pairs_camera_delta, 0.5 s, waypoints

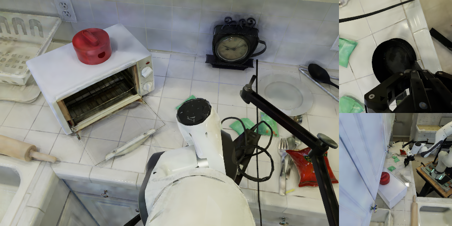R 146 161 814, 29 48 83, -47 83 -31, 3. Camera 840, 0 -59 -80

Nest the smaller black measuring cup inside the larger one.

position x=+0 y=+19 z=+22 rotation rx=+0.0 ry=+0.6 rz=+0.3 grip=+33
